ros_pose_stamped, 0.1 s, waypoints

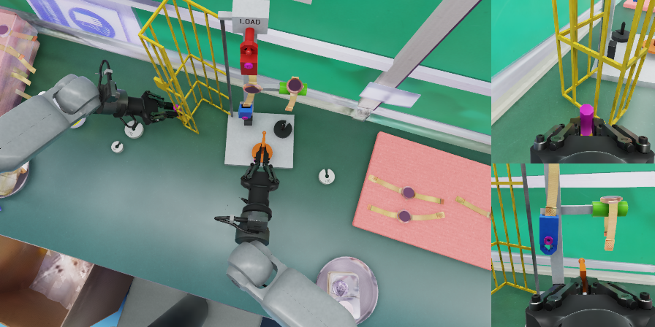R 547 -109 148, 94 17 -30, 18 -98 1, 8. L 614 157 46, 36 -69 -63, -88 -47 1, 17. Camera 295 -137 997, 23 7 -97, 28 -96 0
right_pose: {position: {x: 0.5466, y: -0.1095, z: 0.1481}, orientation: {x: -0.801, y: -0.078, z: -0.591, w: 0.049}}
right_gripper: {position: 0.0079}
left_pose: {position: {x: 0.6142, y: 0.1565, z: 0.0465}, orientation: {x: 0.775, y: -0.464, z: 0.366, w: 0.224}}
left_gripper: {position: 0.0168}

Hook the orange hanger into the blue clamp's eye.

right_pose: {position: {x: 0.5410, y: -0.0892, z: 0.1504}, orientation: {x: -0.806, y: -0.079, z: -0.585, w: 0.053}}
right_gripper: {position: 0.0000}
left_pose: {position: {x: 0.6146, y: 0.1564, z: 0.0463}, orientation: {x: 0.775, y: -0.466, z: 0.366, w: 0.222}}
left_gripper: {position: 0.0000}
